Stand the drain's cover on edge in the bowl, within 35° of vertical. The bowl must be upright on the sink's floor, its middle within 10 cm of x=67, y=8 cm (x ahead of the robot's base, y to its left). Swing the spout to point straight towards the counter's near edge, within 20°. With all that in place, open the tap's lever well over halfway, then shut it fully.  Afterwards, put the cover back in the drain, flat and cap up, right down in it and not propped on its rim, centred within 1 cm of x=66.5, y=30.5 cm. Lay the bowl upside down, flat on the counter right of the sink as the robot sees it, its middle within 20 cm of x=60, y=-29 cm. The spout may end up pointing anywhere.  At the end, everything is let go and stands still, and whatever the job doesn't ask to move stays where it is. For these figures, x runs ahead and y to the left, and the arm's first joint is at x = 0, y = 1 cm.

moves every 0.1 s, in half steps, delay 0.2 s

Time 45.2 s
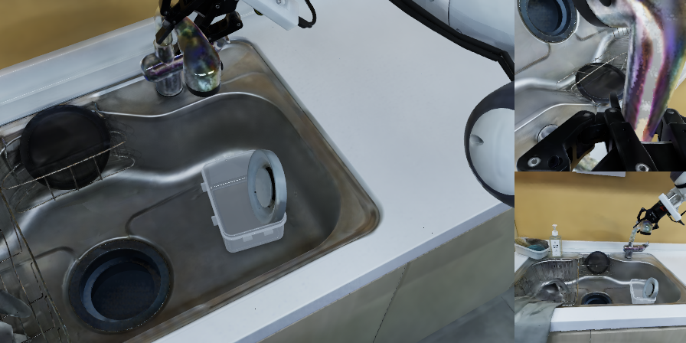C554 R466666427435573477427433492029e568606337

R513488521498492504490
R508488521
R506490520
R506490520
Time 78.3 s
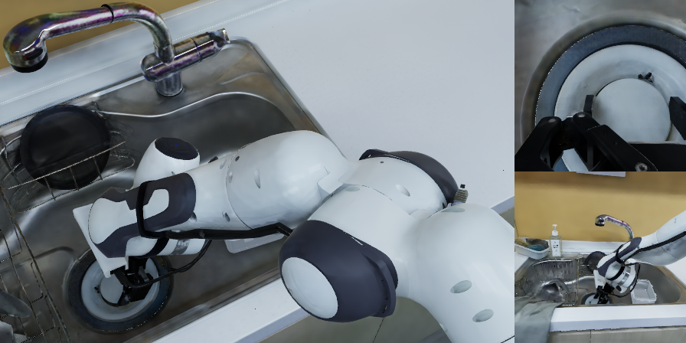C554 R432773379458587474449501586073e529643334

R497528503497500507490
R497528503
R497526503
R497526503
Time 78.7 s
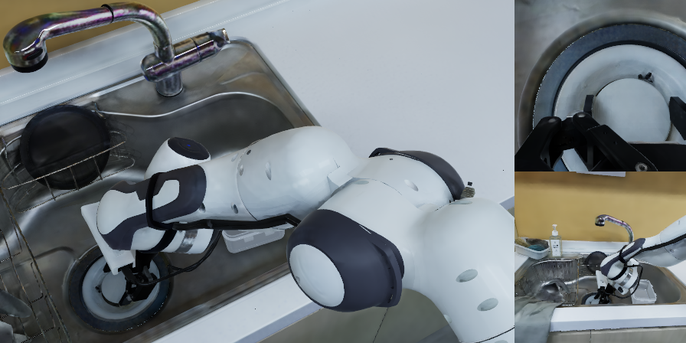C554 R433773379455585473449501586073e531645336

R497524503
R497518503
R497516503
R497512503
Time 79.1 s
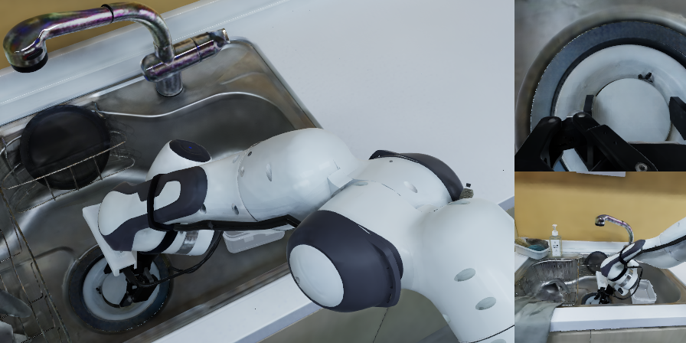C554 R433775379454584472449501586073e531646336

R497508503
R497508503
R497508503
R497508503
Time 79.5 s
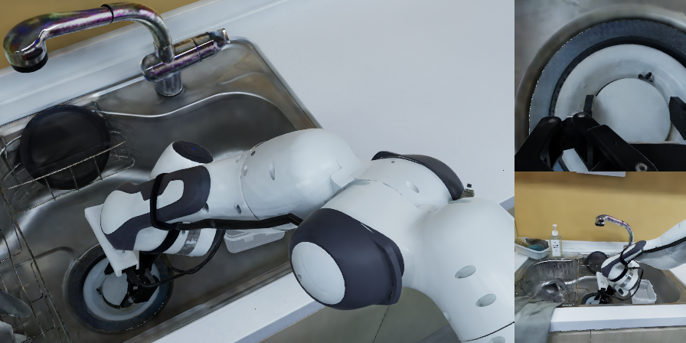C554 R433776379453584472449501586073e532647337

R497508503502500501515
R497508503500500500515
R497508503500500500515
R497506503502500501510
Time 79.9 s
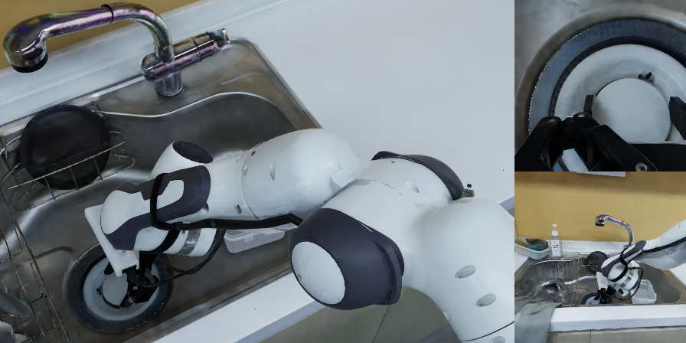C554 R433776379453584472449501586075e532647337

R498502505
R498502504
R498502504
R498502504
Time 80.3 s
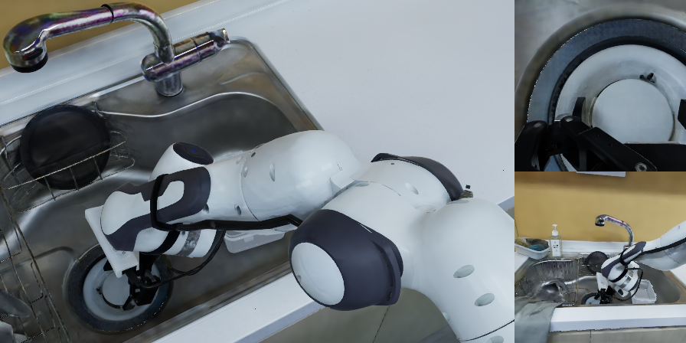C554 R432776379453583471449501586088e532647337

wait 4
R504482506
R508462508
R522420514503500497500
R533378519504500495500
R555354520508502482500
R576346511514504469500
R592360503517508455500
R598374495521510448500
